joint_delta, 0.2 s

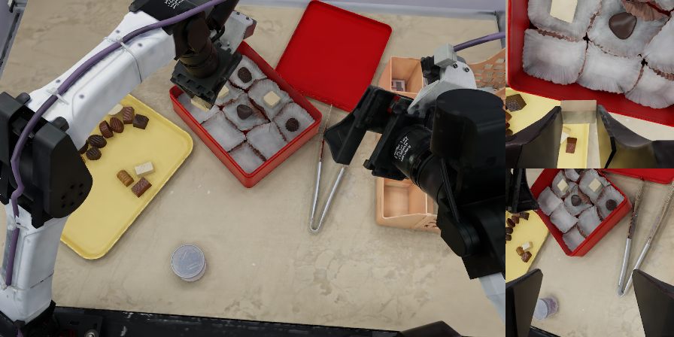R joints 18 57 60 -35 -5 28, 282 -177 263, 76 34 -56, 8 -90 -43, 87. L joints -30 130 124 -66 -3 0, 423 72 115, 27 -11 -96, -48 -88 -4, 33. Camera -3 -43 808, 38 2 -92, 7 -100 1

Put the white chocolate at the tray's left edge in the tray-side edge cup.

L474529556479522577469
